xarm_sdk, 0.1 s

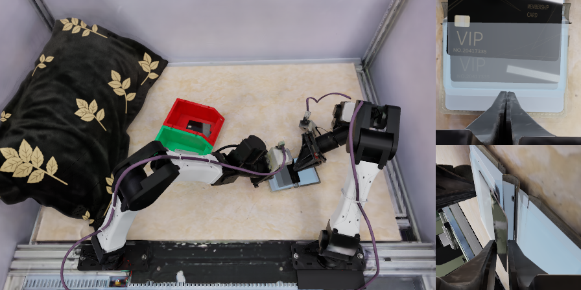R 280 -253 27, -17 84 -51, 10 -51 -86, 10. L 250 -168 22, 19 -77 -61, -97 -23 -1, 0. Camera -161 -34 953, 49 4 -87, 0 -100 -4
right.set_servo_cartesian([279.7, -253.0, 26.8, -121.0, 0.4, 11.3])
right.set_gripper_position(103)
left.set_servo_cartesian([250.1, -167.8, 22.3, -179.3, -52.5, -77.2])
left.set_gripper_position(0)

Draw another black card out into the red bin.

right.set_servo_cartesian([278.3, -248.9, 29.6, -120.4, 0.7, 12.1])
right.set_gripper_position(93)
left.set_servo_cartesian([246.9, -161.9, 16.5, -180.2, -50.6, -76.4])
